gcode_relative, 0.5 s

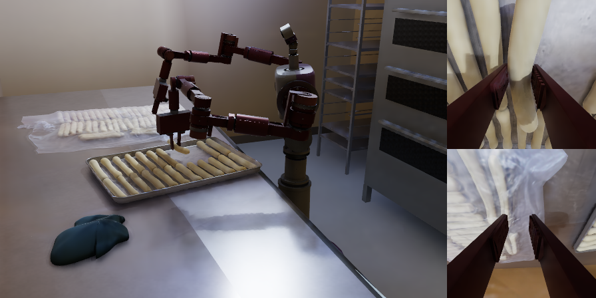R 720 -219 147, 28 9 -95, -31 95 -1, 25. L 559 77 63, 0 0 -100, -82 -57 0, 26. Base. Camera 177 2046 777, 8 -94 -34, -100 -8 0

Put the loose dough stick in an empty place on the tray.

T1 G91 G1 X0.0 Y0.0 Z0.0 A0.0 B0.0 C0.0 S24.2
T2 G91 G1 X1.1 Y2.0 Z-26.6 A0.0 B0.0 C-0.1 S24.7
